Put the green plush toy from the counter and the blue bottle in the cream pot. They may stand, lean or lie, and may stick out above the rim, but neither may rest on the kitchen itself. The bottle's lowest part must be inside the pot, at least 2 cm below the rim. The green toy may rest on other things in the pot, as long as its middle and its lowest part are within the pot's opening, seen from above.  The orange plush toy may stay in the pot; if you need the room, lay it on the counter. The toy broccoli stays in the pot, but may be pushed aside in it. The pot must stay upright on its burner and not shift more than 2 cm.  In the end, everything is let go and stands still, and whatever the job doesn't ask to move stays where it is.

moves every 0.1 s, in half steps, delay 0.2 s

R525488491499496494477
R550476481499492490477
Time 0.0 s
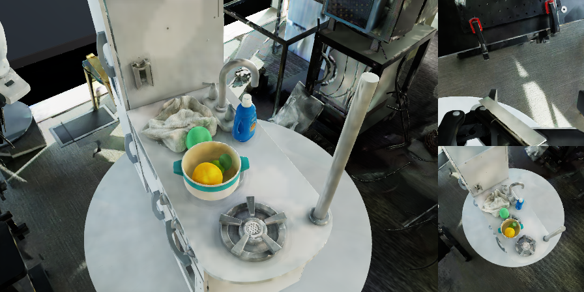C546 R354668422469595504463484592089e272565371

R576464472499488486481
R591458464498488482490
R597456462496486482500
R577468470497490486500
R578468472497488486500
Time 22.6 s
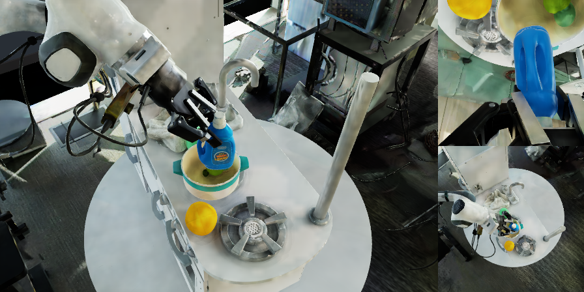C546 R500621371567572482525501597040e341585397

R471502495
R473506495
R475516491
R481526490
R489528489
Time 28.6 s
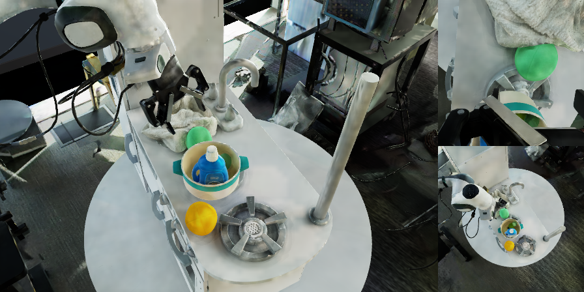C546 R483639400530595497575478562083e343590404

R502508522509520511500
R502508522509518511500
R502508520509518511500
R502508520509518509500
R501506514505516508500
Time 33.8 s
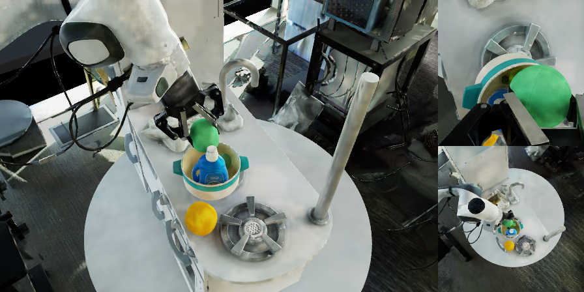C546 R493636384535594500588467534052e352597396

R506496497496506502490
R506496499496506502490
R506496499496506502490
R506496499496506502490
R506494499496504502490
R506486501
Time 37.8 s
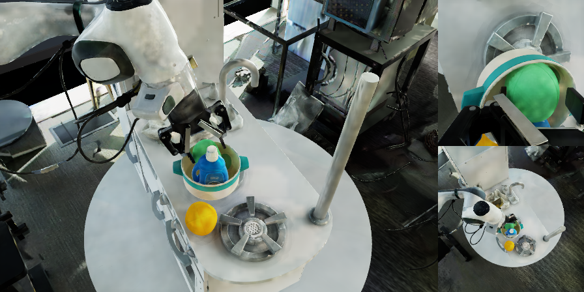C546 R494643381533594496590469531068e354600396

R454398503500500502520
R458414500498500504520
R472452497496500504518
R485480495494502505509
R493500495492502505500
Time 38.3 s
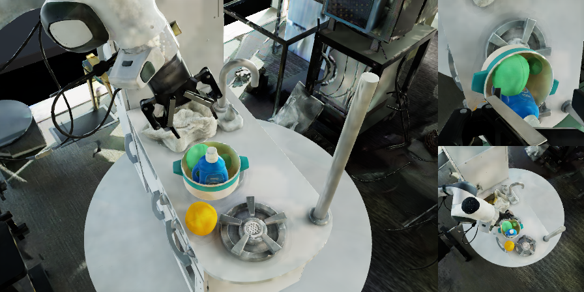C546 R489625383536593500589466531084e350594395

R497506494492502505500
R497506494492502505500
R497506492492502505500
R501504494492502503500
R504502498
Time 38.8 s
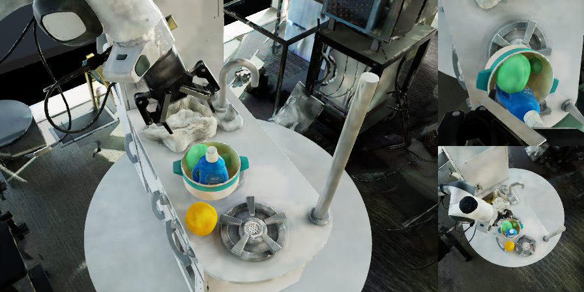C546 R487624382535594500589467531089e349593395

R506500499
R504500498
R504498496
R502498496
R502498496
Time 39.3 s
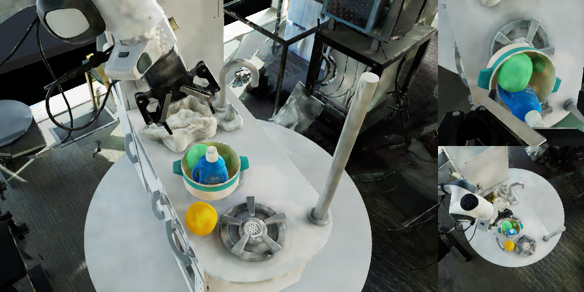C546 R487624382534594497590469532089e349594395

hold
hold
hold
hold
hold
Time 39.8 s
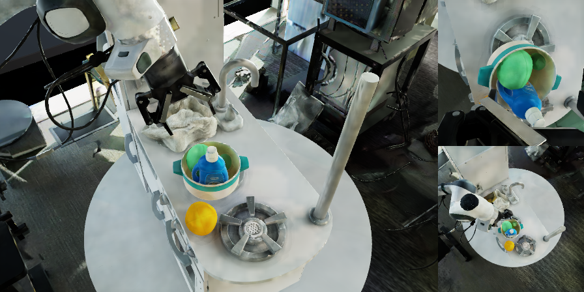C546 R487624382534594496590469531089e350594395

hold
hold
hold
hold
hold
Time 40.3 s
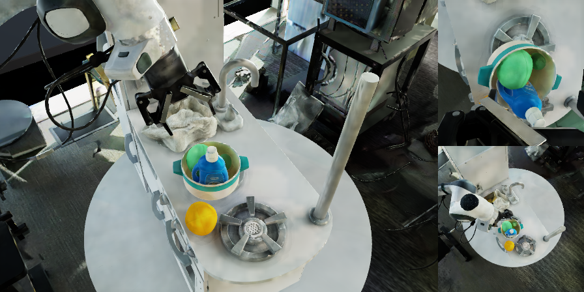C546 R487624381534594496590469531089e350594395

hold
hold
hold
hold
hold
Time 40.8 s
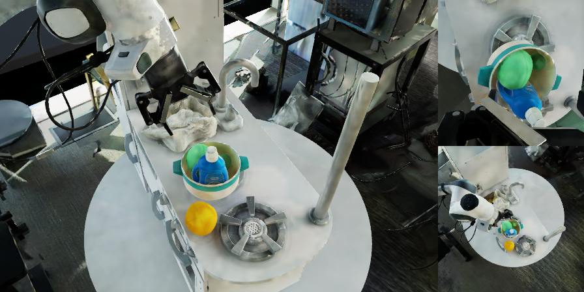C546 R487624382534594496590469531089e350594395

hold
hold
hold
hold
hold
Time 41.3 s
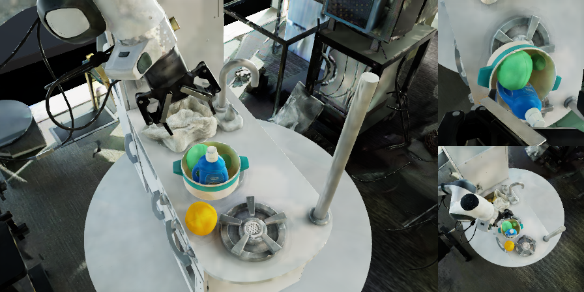C546 R487624382534594496590469531089e350594395

done
